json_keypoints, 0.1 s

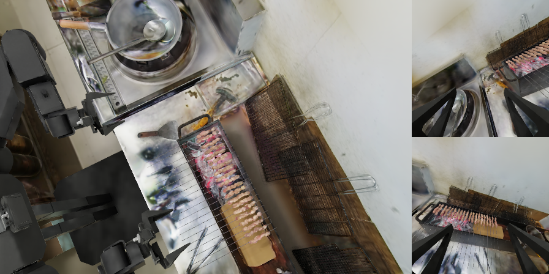R 428 -226 534, 94 -2 -33, 8 -95 29, 99. L 405 185 469, 96 -7 -26, -19 -87 -46, 89. Camera 561 -148 1289, 7 15 -99, 89 -45 -1
{"right": {"points": [315.0, -223.3, 573.7, 423.4, -168.9, 516.7, 433.2, -282.6, 551.7]}, "left": {"points": [289.3, 194.2, 499.9, 394.4, 137.8, 443.6, 415.2, 232.9, 493.5]}}

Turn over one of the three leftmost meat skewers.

{"left": {"points": [279.9, 180.0, 477.1, 383.9, 125.5, 419.2, 406.4, 213.0, 471.8]}}
